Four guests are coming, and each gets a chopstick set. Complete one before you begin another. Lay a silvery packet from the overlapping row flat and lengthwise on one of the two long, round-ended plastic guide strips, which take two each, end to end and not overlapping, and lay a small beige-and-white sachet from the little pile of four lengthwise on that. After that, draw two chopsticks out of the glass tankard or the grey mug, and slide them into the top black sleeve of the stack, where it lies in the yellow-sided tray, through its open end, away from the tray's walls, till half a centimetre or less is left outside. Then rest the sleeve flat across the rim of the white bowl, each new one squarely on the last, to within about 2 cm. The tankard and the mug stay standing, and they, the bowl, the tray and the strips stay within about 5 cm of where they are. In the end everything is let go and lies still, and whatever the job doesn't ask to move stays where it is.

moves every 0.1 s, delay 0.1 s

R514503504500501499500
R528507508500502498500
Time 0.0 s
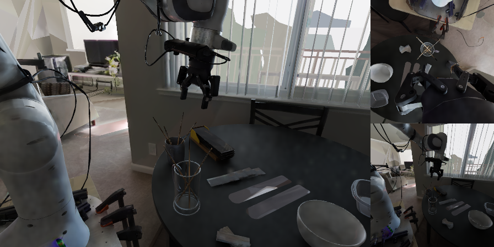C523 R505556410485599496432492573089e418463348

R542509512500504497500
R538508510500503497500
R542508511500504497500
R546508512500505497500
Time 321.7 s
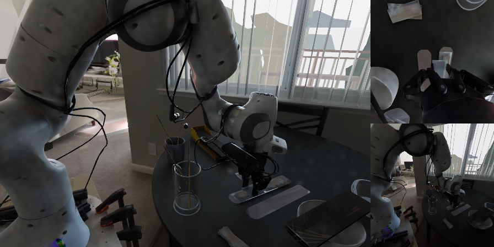C523 R558631400500600497457502590045e479491354

R508502478503498500490
R506506484e502503494
R506509487e504505496
R506510490
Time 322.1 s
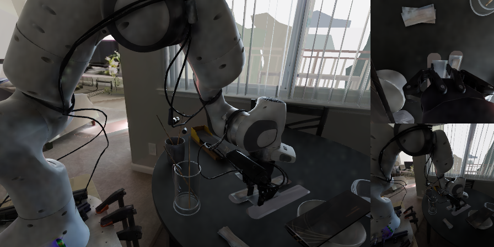C523 R559632391500600498455502589045e480491350

R507510492
R507508498
R507509502
R507509504
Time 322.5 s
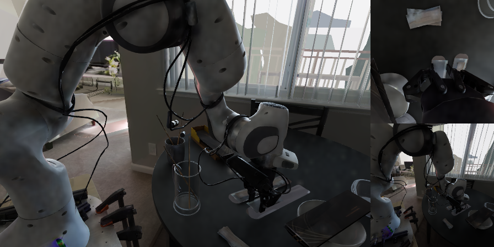C523 R559635387500600498455502589045e480492349

R507511505
R508512505
R508512505
R509511505
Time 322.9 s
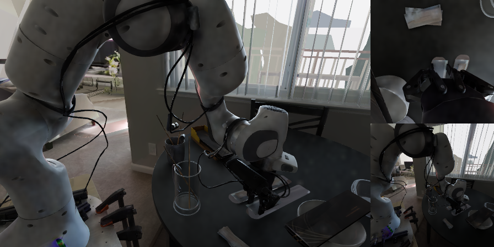C523 R559637387500600499455501589045e481493349

R510508505
R510505505
R511503505
R511502505
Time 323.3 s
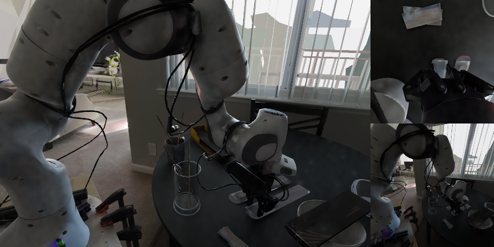C523 R558639387499600499455500589045e482494349

R511502505
R511502505
R510502505
R508503503
R505503502
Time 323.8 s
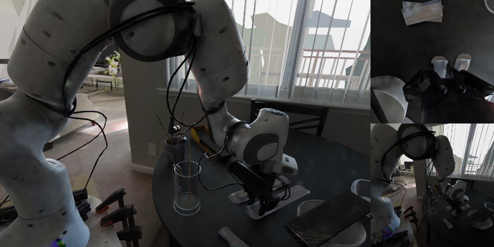C523 R560639388500600500455500589045e483495349

R502502500
hold
hold
R499498499
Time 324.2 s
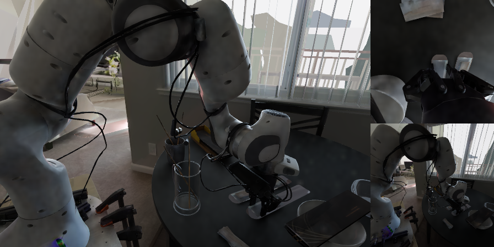C523 R561640388500600500455500589046e483496350

R498498500
R498498500
R498498500
R498498499
R498498499
R498498499
R498498499
R498498499
R498498499
R498498499
R498498499
R498499499
R498499500
R498499500
R498500500
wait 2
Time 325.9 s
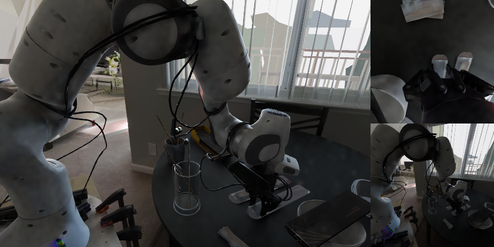C523 R561639388500600500455500589046e483496350

hold
hold
hold
R500499501500500500515
R500499501500500500515
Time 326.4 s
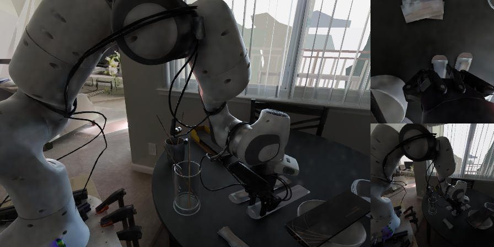C523 R561639388500600500455500589046e483496350

R500492501500500500515
R500486500500500500509
R498481497500508500500
R497479495500517500500
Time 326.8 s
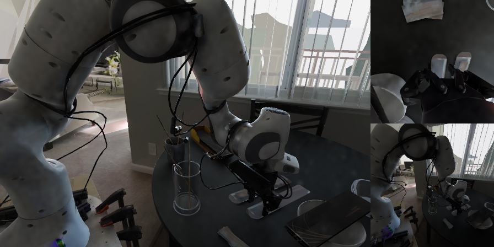C523 R561638388500600500455501589060e482495350

R493481489500524500500
R491485485500528500500
R489490480500529500500
R489493478500530500500
